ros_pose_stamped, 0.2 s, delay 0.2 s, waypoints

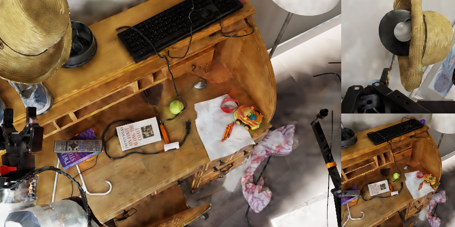R 745 -15 676, 71 -61 36, -69 -50 52, 84. Camera 255 -60 1403, 30 -27 -91, -66 -75 0
pose: {position: {x: 0.7451, y: -0.0147, z: 0.6759}, orientation: {x: 0.566, y: -0.034, z: 0.655, w: 0.500}}
gripper: {position: 0.0843}

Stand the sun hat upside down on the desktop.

pose: {position: {x: 0.7730, y: -0.0395, z: 0.6936}, orientation: {x: 0.565, y: -0.035, z: 0.656, w: 0.498}}
